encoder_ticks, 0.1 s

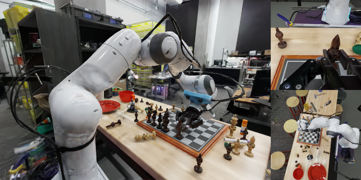R joints -5 47 -5 -79 -6 59 -11, 425 -111 70, -93 2 -38, 1 100 1, 25. Camera -97 -389 391, 64 73 -24, 75 -66 0
1990,2580,1986,1146,1981,2725,1928,25

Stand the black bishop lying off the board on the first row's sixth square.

1996,2580,1984,1144,1981,2735,1930,0
